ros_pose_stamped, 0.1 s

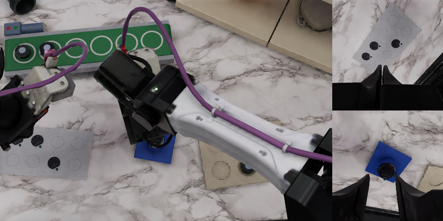R 277 45 72, 30 12 -95, 33 -94 -2, 43. L 250 258 132, 23 -35 -91, -81 -58 1, 0. Camera 23 18 853, 35 0 -94, 3 -100 1
right_pose: {position: {x: 0.2767, y: 0.0450, z: 0.0722}, orientation: {x: -0.973, y: -0.165, z: -0.160, w: 0.035}}
right_gripper: {position: 0.0432}
left_pose: {position: {x: 0.2504, y: 0.2582, z: 0.1322}, orientation: {x: 0.869, y: -0.447, z: 0.188, w: 0.104}}
left_gripper: {position: 0.0000}

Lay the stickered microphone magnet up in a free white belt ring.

right_pose: {position: {x: 0.2775, y: 0.0410, z: 0.0702}, orientation: {x: -0.974, y: -0.158, z: -0.163, w: 0.024}}
right_gripper: {position: 0.0439}
